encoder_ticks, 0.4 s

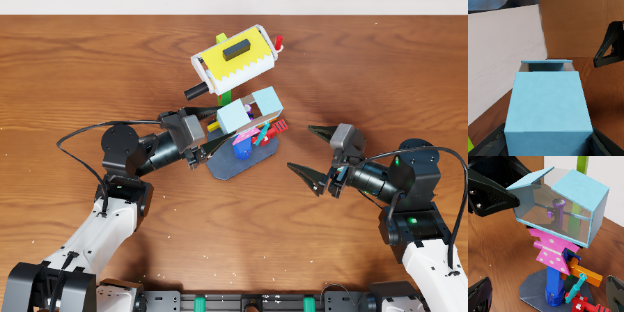R joints 7 57 29 10 -53 -15, 276 -88 249, 49 85 -20, 87 -50 0, 76. L joints -10 79 30 49 55 8, 320 57 262, 44 -90 0, -88 -43 -18, 46. Camera 29 36 909, 33 0 -94, 0 -100 0
2132,2700,2376,2165,1446,1878,76,1935,2945,2386,2609,2671,2143,46

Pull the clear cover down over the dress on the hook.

2132,2700,2376,2165,1446,1878,75,1948,3032,2362,2724,2688,2077,0
